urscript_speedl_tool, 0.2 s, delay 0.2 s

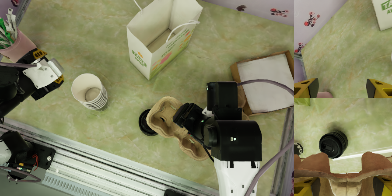R 112 651 86, -20 95 22, 78 29 -55, 58. L -262 615 243, 37 56 74, 53 52 -67, 54. Camera 888, -1 97 24, 100 1 0

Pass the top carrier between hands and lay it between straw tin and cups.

speedl(in_tool([-0.047, -0.116, -0.008, 0.07, 0.06, -0.27]), a=5) # right
rq_move(100) # right
speedl(in_tool([0.045, 0.064, -0.028, -0.17, 0.01, 0.34]), a=5) # left
rq_move(186) # left
